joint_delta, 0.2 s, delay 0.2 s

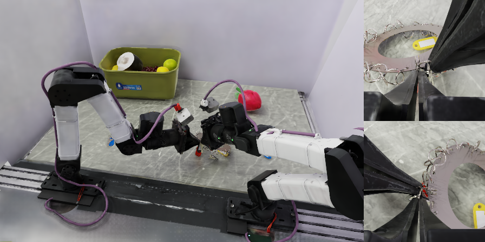R joints 44 45 19 -2 -4 -2, 191 -106 109, 58 65 -49, 75 -66 1, 2. L joints -66 102 29 64 -10 -1, 198 -83 95, 54 -83 -16, -84 -55 0, 2. Camera -452 -143 705, 77 14 -62, 17 -98 0

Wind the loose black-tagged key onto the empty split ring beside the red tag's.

R455497488517433519498 L502501500502505499498
